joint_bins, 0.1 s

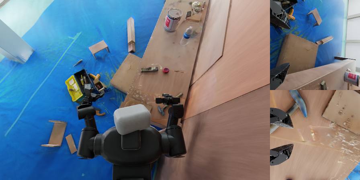R joints 8 -3 -17 -119 72 -16 90, 386 -295 115, 35 10 -93, 93 3 36, 45. L joints 6 7 19 -117 -13 47 -44, 490 325 142, 79 -25 -56, -28 -96 2, 92. Camera 15 -19 1294, 37 0 -93, -2 -100 0

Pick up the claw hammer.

127 129 126 131 132 110 133 121 128 128 128 128 128 128 128 255
